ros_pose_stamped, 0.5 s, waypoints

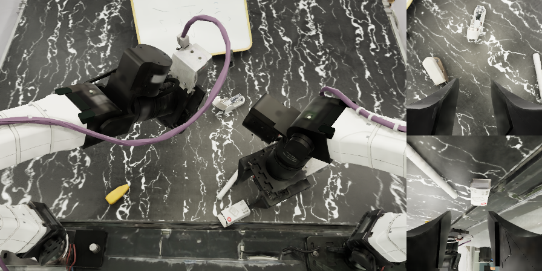R 107 -88 69, -4 15 -99, -88 -48 -4, 49. L 264 44 134, 57 -56 -60, -71 -71 -2, 42. Camera -108 7 707, 47 0 -88, 2 -100 1
right_pose: {position: {x: 0.1074, y: -0.0878, z: 0.0687}, orientation: {x: -0.858, y: 0.508, z: 0.058, w: 0.055}}
right_gripper: {position: 0.0492}
left_pose: {position: {x: 0.2637, y: 0.0437, z: 0.1342}, orientation: {x: 0.825, y: -0.345, z: 0.416, w: 0.164}}
left_gripper: {position: 0.0416}

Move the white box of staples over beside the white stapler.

right_pose: {position: {x: 0.0913, y: -0.0842, z: 0.0725}, orientation: {x: -0.857, y: 0.505, z: 0.088, w: 0.055}}
right_gripper: {position: 0.0499}
left_pose: {position: {x: 0.2638, y: 0.0439, z: 0.1343}, orientation: {x: 0.825, y: -0.345, z: 0.416, w: 0.164}}
left_gripper: {position: 0.0425}
